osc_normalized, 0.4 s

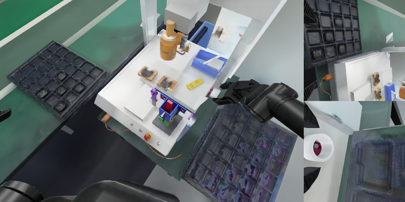R 625 -236 1, 37 34 -86, -91 32 -26, 69. L 262 550 204, 71 -38 -58, -47 -88 1, 94. Camera 160 -9 711, 42 12 -90, 26 -96 0

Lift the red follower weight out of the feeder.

[-0.044, -0.043, 0.106, 0.001, -0.004, 0.001, -0.48, 0.000, 0.000, 0.000, 0.000, 0.000, 0.000, -1.00]
